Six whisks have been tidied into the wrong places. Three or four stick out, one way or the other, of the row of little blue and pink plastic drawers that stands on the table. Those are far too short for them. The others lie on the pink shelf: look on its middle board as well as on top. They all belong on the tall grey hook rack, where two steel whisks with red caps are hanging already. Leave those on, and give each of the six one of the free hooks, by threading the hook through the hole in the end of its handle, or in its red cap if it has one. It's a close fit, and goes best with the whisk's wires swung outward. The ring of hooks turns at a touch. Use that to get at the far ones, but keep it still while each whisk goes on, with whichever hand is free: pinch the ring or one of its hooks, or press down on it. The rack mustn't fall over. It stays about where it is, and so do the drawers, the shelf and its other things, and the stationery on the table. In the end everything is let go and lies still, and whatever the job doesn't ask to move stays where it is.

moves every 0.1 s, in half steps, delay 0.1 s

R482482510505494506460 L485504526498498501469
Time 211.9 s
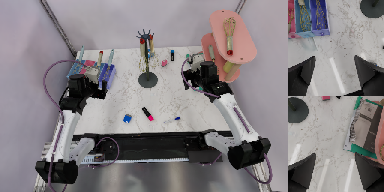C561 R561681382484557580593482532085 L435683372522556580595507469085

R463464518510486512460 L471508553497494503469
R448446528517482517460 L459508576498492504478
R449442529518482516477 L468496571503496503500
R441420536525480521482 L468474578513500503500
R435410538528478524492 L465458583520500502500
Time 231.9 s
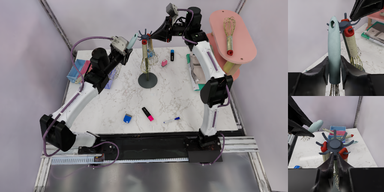C561 R505637416401502510510502599006 L481641403559498581578527444024

L503510500
L500506500
L500506500
L500506500
L500506500
L500504500
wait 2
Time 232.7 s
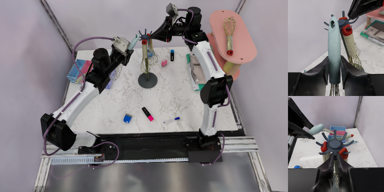C561 R505637416401502510510502599006 L482643403559500580577527443024

hold
L498506501
L498510501498500501490
L500512503
L500508503498500501490
L500510503
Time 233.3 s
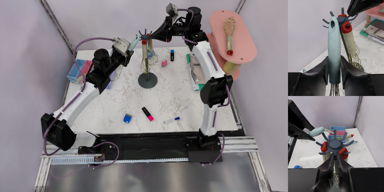C561 R505637416401502510510502599006 L482644403560501580577527442024

L501514504497500503490
L504518507
L506518511494500502490
L505514509
L504508505
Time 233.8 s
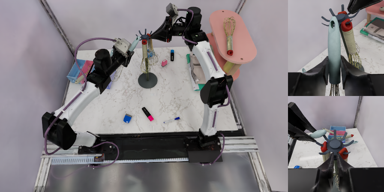C561 R505637416401502510511502599006 L483647404559503580577526442024

hold
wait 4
L500496500
L500496500
L500494500
L498494501
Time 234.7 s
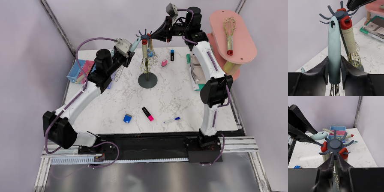C561 R505637416401502511511502599006 L483648404559504580577526442024

L498492501
L500492503
L500490503
L504496505509500492490
L509502508517498483490
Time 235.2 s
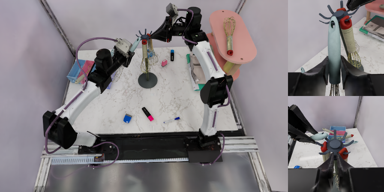C561 R505637416401502511511502599006 L483648404559505580577526442024

L513508510522498477490
L516518513525498474490
L516512513527498470490
L513500513531496469490
L510496510533496468490
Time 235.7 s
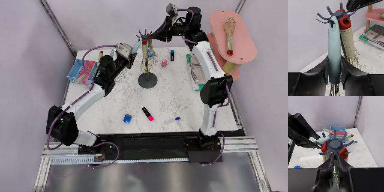C561 R505637416401502511511502599006 L486652406559490580580522444024

L509494508533496468490
L508492506532496466490
L507492505532496466490
L507494505532496466490
L507494502532498466490
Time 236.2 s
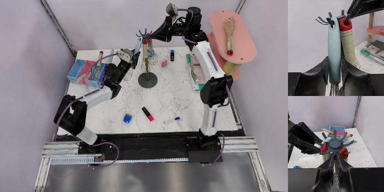C561 R506637417401502512512501599006 L489653410554469578584517449024

R499500493 L502492493525498474490
R498498491498494501500 L499490486517500483490
R498498491498494501500 L493490482510500490516
R498498491498494501500 L493492482508500494516
R499498493 L494502487505500496515
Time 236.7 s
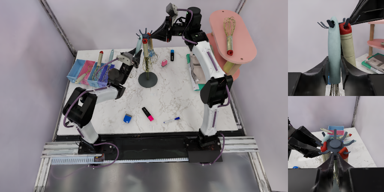C561 R506638417401502513513501599006 L491652411548454574587512451030

R499498493 L495510491
R499498493 L498516494
R499498493 L497516497
R499498493 L500510500
R499498493 L500506500
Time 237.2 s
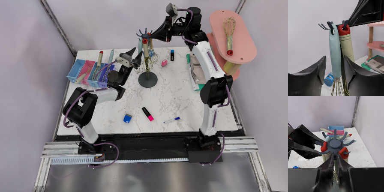C561 R506638417401502513513501599006 L490652409548451573587512452039

R498498494
R498498494 L482498478
R498498494 L464496457
R501498494 L440500456493500504515
R501498494 L424488464491498502515
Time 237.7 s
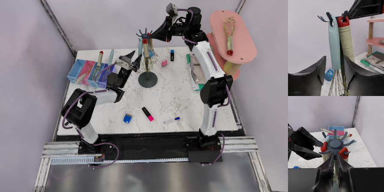C561 R506638417401502512512502599006 L488656406548455575586512451040

R500498497 L419502499485496504511
R501498502 L425536528475496508500
R503498503 L437564547466500512500
R504500505 L445578553462500513500
R501502504 L447574552462502513500
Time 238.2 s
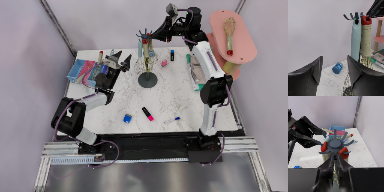C561 R506638417401502511511502599006 L472656407543461581590508456053

R501502504 L448568553466502512500
R501502504 L465548542474504509500
R501502502500504500500 L464542545475502508500
R501502502500508500500 L463542546474502509500
R500502500500514500500 L449546555471500509500
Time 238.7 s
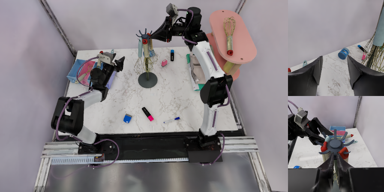C561 R506638417401501511511502599006 L462667415543478588590505458053

R501502502499514498500 L457538546477500506500
R503500503499522498500 L459544544475502505500
R501500502497526497500 L458548543474502506500
R501500502497530497500 L444548551471502506500
R503500503497526497500 L453534541478502505500
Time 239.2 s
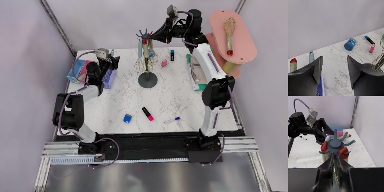C561 R506638416401501516516500599006 L452675424540493591592502460053

R501500504499528498500 L452538537477502503500
R501500504499530498500 L453544534475504505500
R500500503497534500500 L442548543473502504500
R501498504499530498500 L448538535477502503500
R501500504497530500500 L449542532477504503500
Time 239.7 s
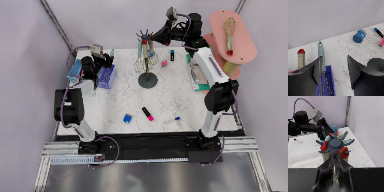C561 R506638415404501527527501596006 L441683431537506593593497463053

R501500504497532500500 L449544529475504505500
R500500503499536498500 L437546537474504506500
R501500504497530497500 L448538528478504505500
R501500504497530497500 L447544523477504503500
R500500503499532498500 L445548522477506503500
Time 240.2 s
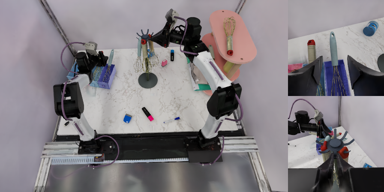C561 R505638414408501539539501592006 L430691437535520592594493466053

R498500501499536498500 L436550529474506503500
R500500503499532498500 L445540522480504504500
R501500504499530498500 L446544519478504502500
R500500503499532498500 L449546516478506502500
R498500501499534498500 L439548524477506501500
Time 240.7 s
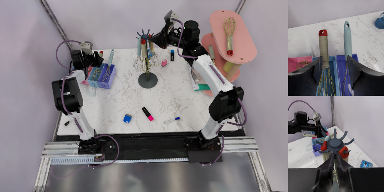C561 R505638413413502550550502587006 L420700442533532589594489469053

R500500503500532497500 L444542517480504501500
R500500503502536499500 L467530504487506500500
R498500501502540499500 L489512496493508501500
R500500500502546499500 L502496499498510501500
R500500500499548498500 L500492500500508500500
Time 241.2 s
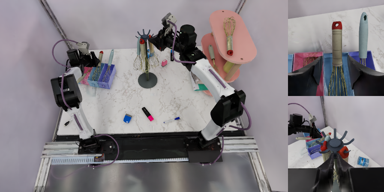C561 R504638412422502563563501578006 L412707444531540586595486472053

R500500500499550498500 L500490503500508500500
R503500500500550500500 L500490503503508500500
R506500501502552499500 L500490503503506500500
R510500500502552499500
R510498500500552497500 L494502499
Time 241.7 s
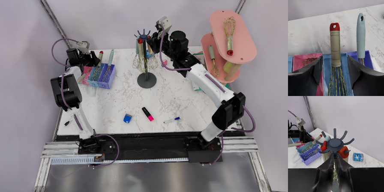C561 R501638411438502579579501562006 L413706444534540585594486469053

R510498500500552500500 L496502501
R510498500500552500500
R510498502500552500500
R510498502499554498500
R510498502499554498500
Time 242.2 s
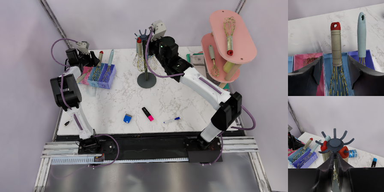C561 R500638410459502591591500541006 L412706444535540585594486468053

R508498501499554498500
R511498501499554498500
R511498501499554498500
R513498500499554498500
R513498500502556499500
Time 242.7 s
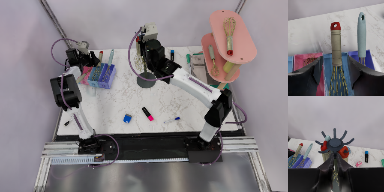C561 R497638410482503598598500518006 L412706444535540585594486468053

R514498499502556499500
R516496497502554499500
R517496499500552497500
R519496498500548497500
R520496496499544498500
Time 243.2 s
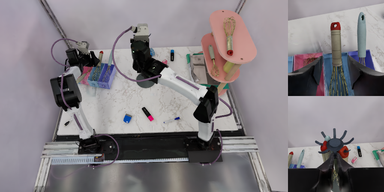C561 R495638411507502600600500493006 L412706444535540585594486468053

R523496494499534498500
R526496494500526497500
R528496493500520497500
R526496494500518497500
R525496492500518497500
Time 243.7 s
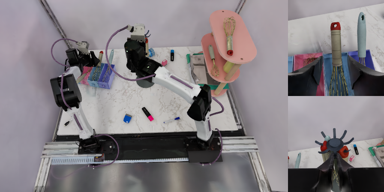C561 R494638411516502599599500484006 L412706444535540585594486468053

R526496494500518497500
R525496492500518497500
R525496492500516497500
R525496492499516496500
R525496495499514496500
R523496497499512496500
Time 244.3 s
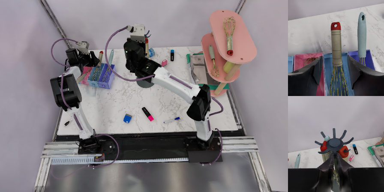C561 R495638411519501598598501481006 L412706444534540585594486469053

R519496498497508497500
R512494498
R507494499
R502494499
R500494500
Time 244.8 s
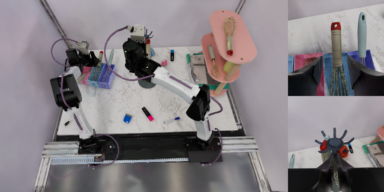C561 R497639410524502597597497476006 L412706444534540585594486469053

R498494501
R497494500
R497494500
R498494501
R497494500
R497494500
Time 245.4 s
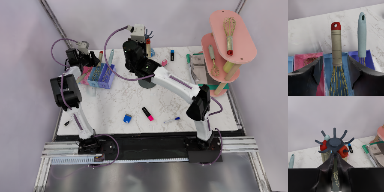C561 R497639410524503597597497476006 L412706444534540585594486469053

R498494501
R498494501
R498490501 L501502504496502493500
R498486501 L499502508494504484500
R498486501 L500504513492508475500
R498486501 L502512509487510469500
R497486503504498505514 L501520504485510466500
R497486503505498506510 L504520502484510464500
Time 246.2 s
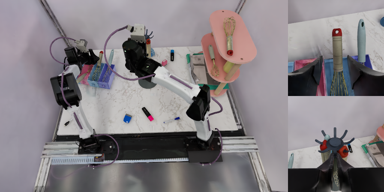C561 R497639409524504597597496476007 L412705448539537584592479467053

R493484488505496506508 L510518500485512469500
R488482473505492506500 L514516499486512470500
R485480460505488506500 L519518498488510479500
R484478449505486506500 L522520498489510483500
R496468454508472509500 L526528500490510488500
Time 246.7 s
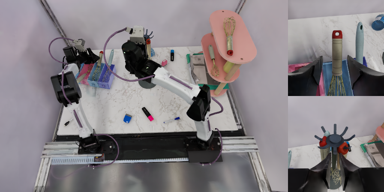C561 R497641408523505597597492478017 L412707450546535581587465466053

R510460465507460512500 L529532504491510492500
R522460482507450515500 L535540508491512492500
R518452493508442519500 L540542511491512492500
R513458500509438521500 L536532506492512494500
R501468502508434516500 L530522499492508494500
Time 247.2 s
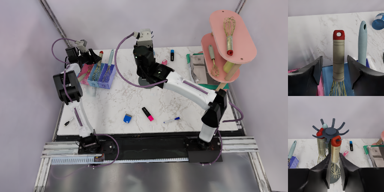C561 R502640402504507600600491497017 L415712453549536579585462464053

R493472501509432514500 L518510493493506495500
R489470499509430514500 L512504493496506495500
R489466499510428515500 L512504493496506495500
R489464496511428514500 L512504493496506495500
R486462493511426514500 L511504494496504495460
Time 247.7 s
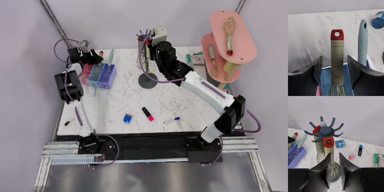C561 R509642406473511596596495527017 L416714453551537578584460463053

R482462491513426513500 L509504495497504497460
R481462490513426513500 L507504496496502498460
R481464490513424513500 L503504497497502500475
R481464487515424511500 L503504497497502500475
R483462488513424510500 L503504497500502500475
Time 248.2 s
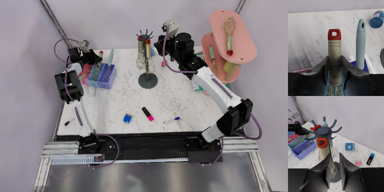C561 R513641409444511582583501556017 L417714453553537577583459463026

R478462492515424509500 L503504497
R476460496516424510500 L503504497
R479460494516424510500 L503504497
R481460490518428509500 L502504499
R482460484518440509500 L500504497
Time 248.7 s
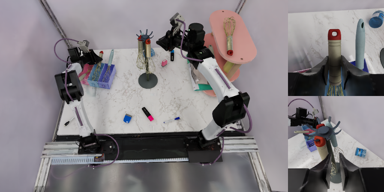C561 R514642414419509558559506581017 L418714453553537576583458462026

R479462481516450507507 L499504498
R480464483515456509507 L499504498
R484462490515462509506 L499504498
R490468498512464508500 L499504498
R493472501512466508500 L499504498
